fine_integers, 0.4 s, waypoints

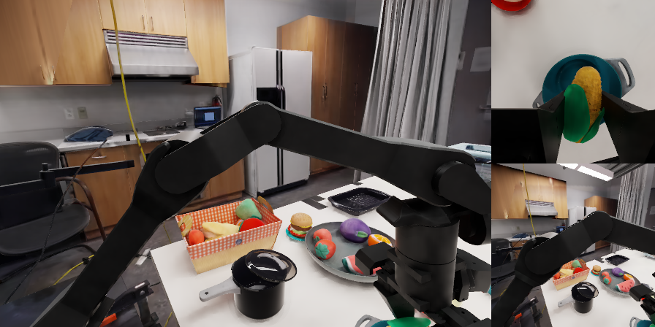R 440 -181 109, 14 -3 -99, -22 -98 0, 33. Camera 136 -315 429, 39 88 -26, 91 -42 -4
43988,-18089,10950,30990,-3371,2159,3349

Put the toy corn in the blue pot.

44170,-18172,4550,31020,-3336,1980,3074
